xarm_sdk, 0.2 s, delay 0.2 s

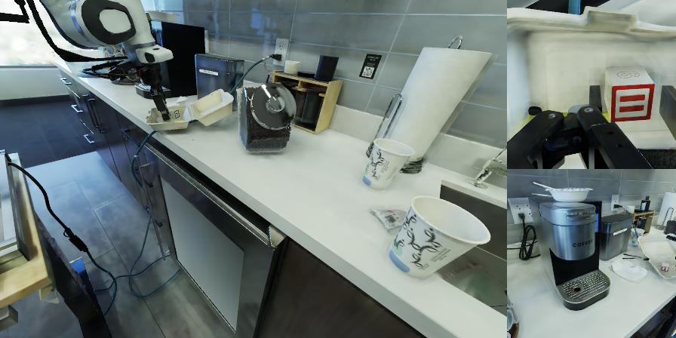R 506 -16 46, 19 -7 -98, 43 90 1, 46. Camera 202 -706 298, 64 54 -55, 68 -72 9
arm.set_servo_cartesian([505.9, -16.2, 46.4, 179.2, 11.5, 154.5])
arm.set_gripper_position(444)

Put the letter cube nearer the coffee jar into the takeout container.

arm.set_servo_cartesian([493.3, -12.5, 130.8, 179.9, 11.9, 155.2])
arm.set_gripper_position(850)
